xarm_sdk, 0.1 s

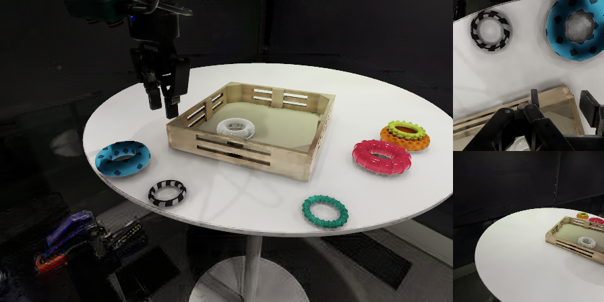R 381 99 104, -5 0 -100, -3 100 0, 48. Camera 166 -313 288, 56 64 -52, 74 -67 -2
arm.set_servo_cartesian([381.3, 98.8, 104.4, 179.7, -2.8, -178.2])
arm.set_gripper_position(464)

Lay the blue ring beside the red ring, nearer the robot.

arm.set_servo_cartesian([327.9, 149.7, 99.3, 179.9, -0.3, -179.7])
arm.set_gripper_position(460)
